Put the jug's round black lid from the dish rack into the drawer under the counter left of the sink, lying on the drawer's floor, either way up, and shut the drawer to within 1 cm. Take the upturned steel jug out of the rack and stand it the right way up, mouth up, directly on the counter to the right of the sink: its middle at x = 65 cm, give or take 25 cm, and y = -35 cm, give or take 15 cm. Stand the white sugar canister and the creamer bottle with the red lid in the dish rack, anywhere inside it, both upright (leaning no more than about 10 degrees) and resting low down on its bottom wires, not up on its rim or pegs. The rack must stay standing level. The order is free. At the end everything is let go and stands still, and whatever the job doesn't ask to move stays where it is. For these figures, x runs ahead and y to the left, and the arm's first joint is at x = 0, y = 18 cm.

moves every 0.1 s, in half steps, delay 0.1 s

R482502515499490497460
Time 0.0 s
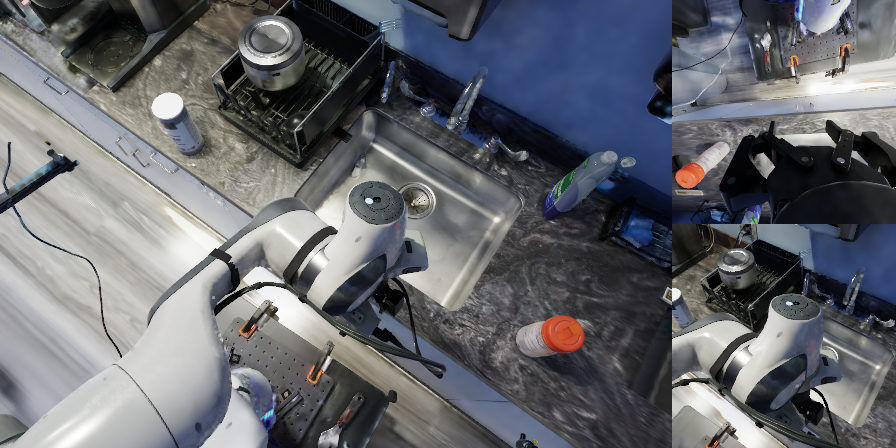C569 R514703288502599487424511564087e429607216

R462502529498480493460
R434504548496466488460
R414504561495454483460
R403502567497448480467
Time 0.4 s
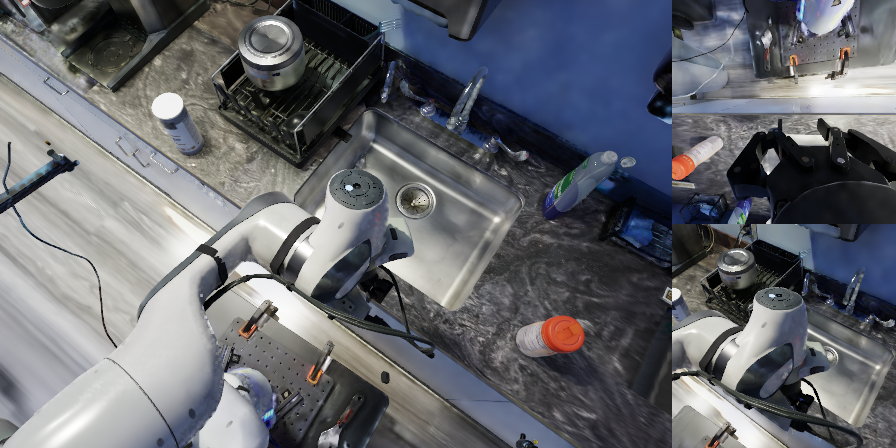C569 R506704294507599484417515553054e428607214

R401500568497444478477
R402500567497444478487
R404500565497444478500
R407500564497444478500
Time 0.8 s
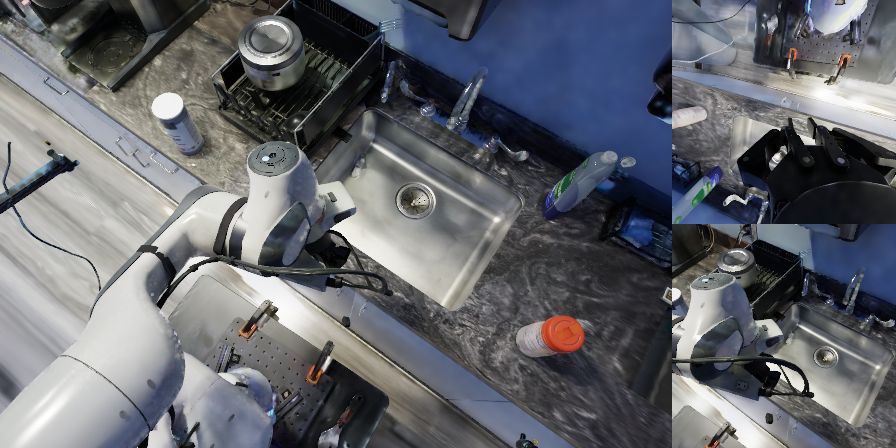C569 R492705305519597486408523531031e427609211

R408502567497442478500
R410502567495442477500
R411504570495442477500
R410514572495442477500
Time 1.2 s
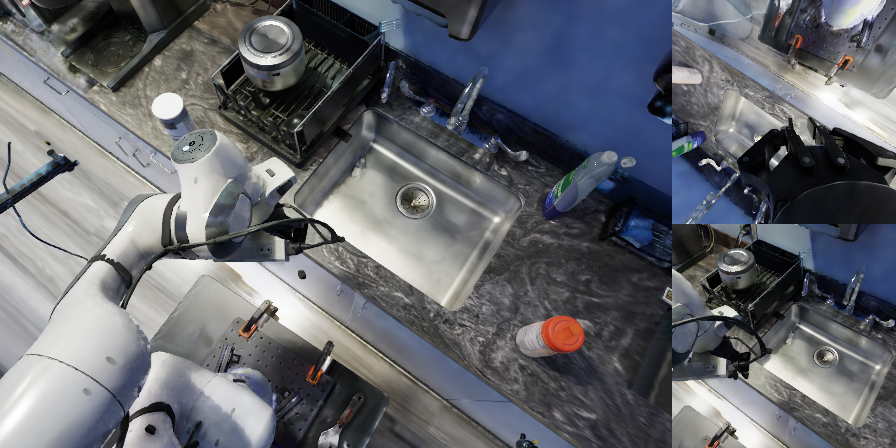C569 R474706317534594492406534501031e428609210

R410526574497442478500
R408540573497442478500
R407552570499442478500
R405566568501444479500
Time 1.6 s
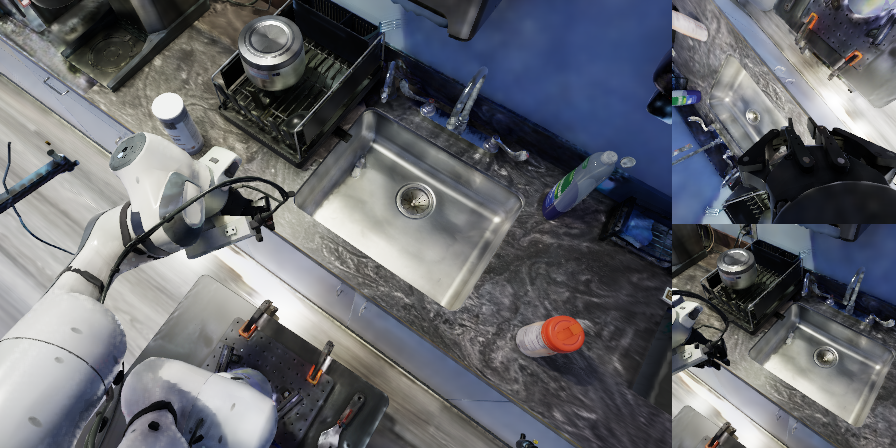C569 R461709326544590502413543477031e429608213

R404578565503446480500
R401592562506448479500
R399602561507448481500
R397610561509448482500
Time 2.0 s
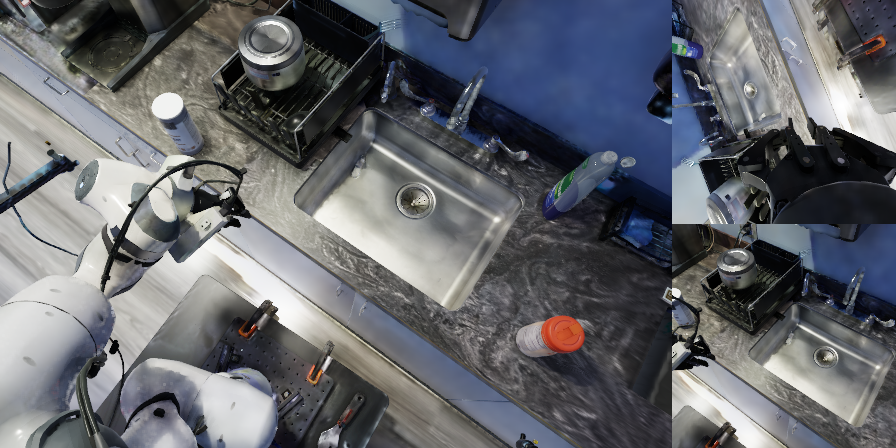C569 R445720336551584519429554454031e429605223

R397614563510448484500
R390612569512452490500
R381610576512456496500
R371604585514460503500
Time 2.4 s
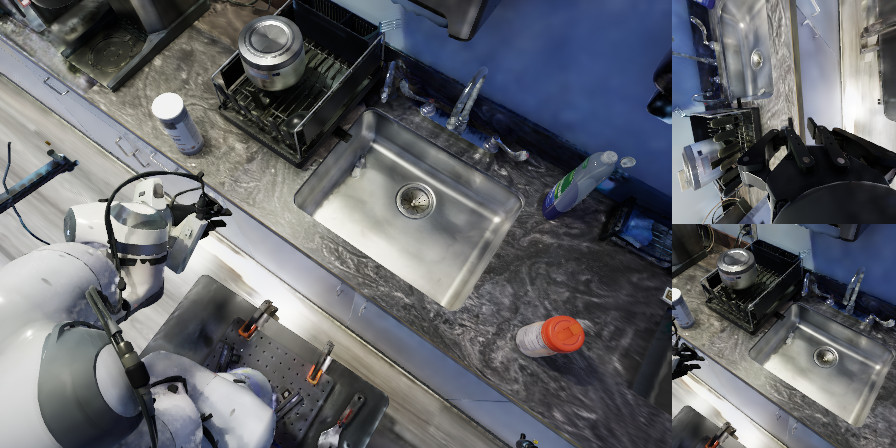C569 R431736343554575539453565441031e430604242

R369602593514464507500
R363598597517470511500
R361598597521474514500
R359596596522476514500
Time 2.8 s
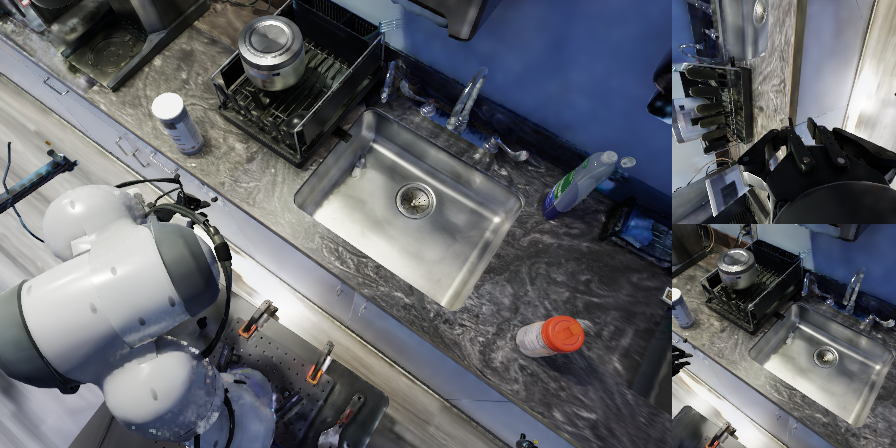C569 R413748354543570557466571439031e442610271

R362590595524478515500
R365586598524480515500
R367580599526480516500
R372580603524482515500
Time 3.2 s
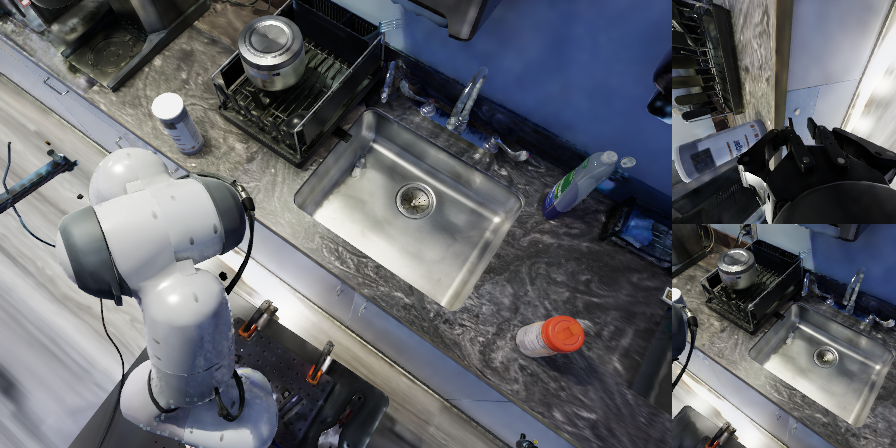C569 R391761368527564572468577444031e443626295

R375580606521484514500
R381578606517486512500
R385576605513488511500
R405566593512490509500
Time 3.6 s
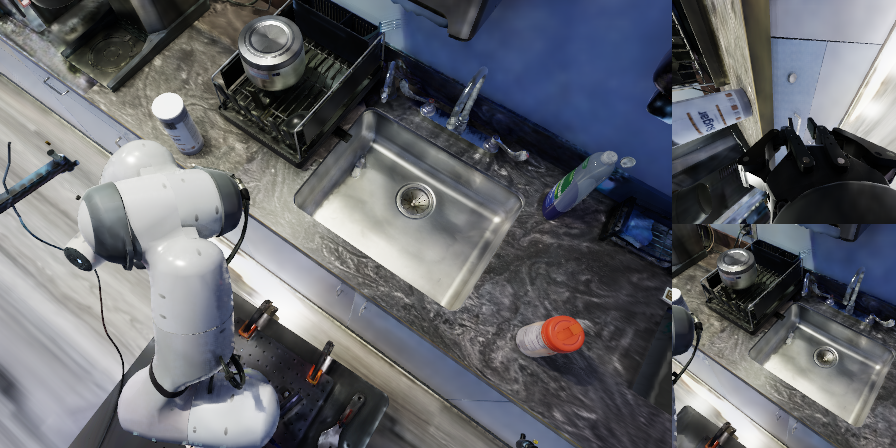C569 R375770380517559579468579447031e438639306

R420556582510492508500
R447538558507496505500
R467520537
R482508526
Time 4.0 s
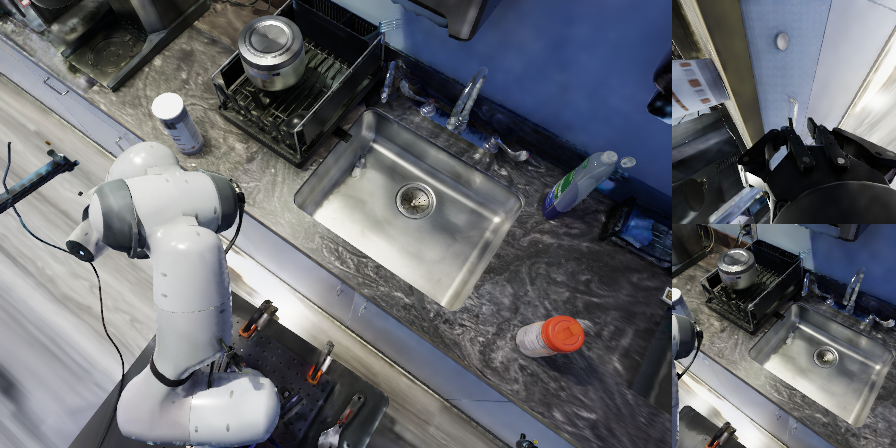C569 R365778389513557581466579449031e433651312

R489498517
R493496514
R493496512503496497500
R494498511
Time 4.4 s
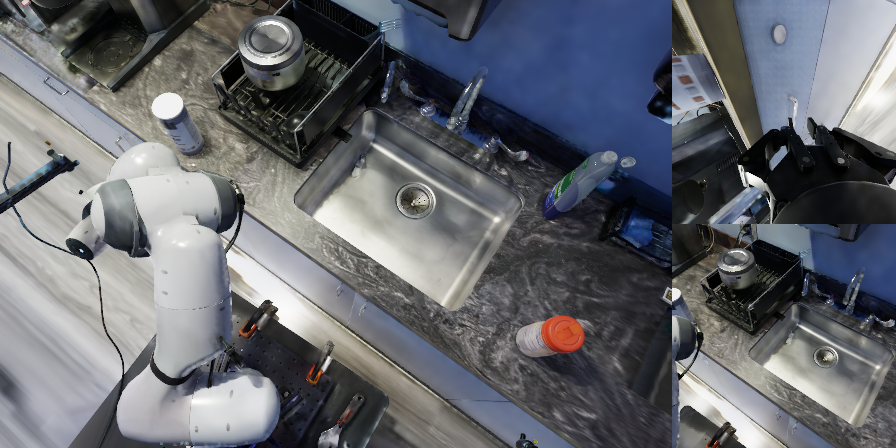C569 R364778391513557581466580450031e432653313

R494500506
R497500503
hold
hold
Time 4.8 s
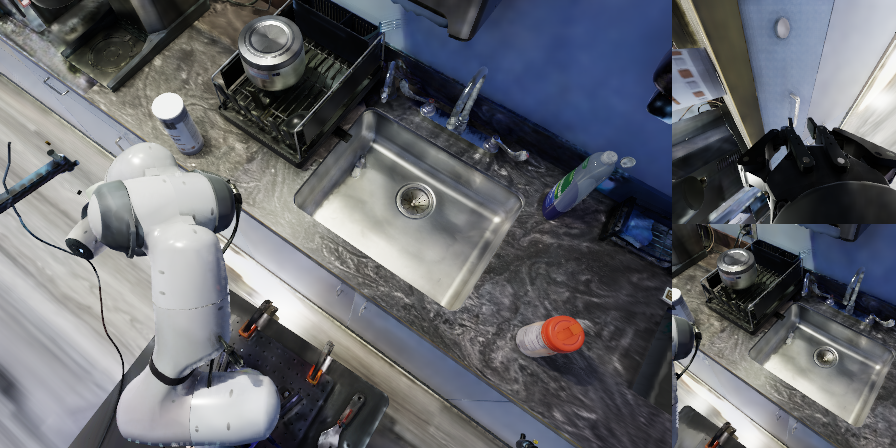C569 R363778391512556582467580450031e431653313

hold
hold
hold
hold
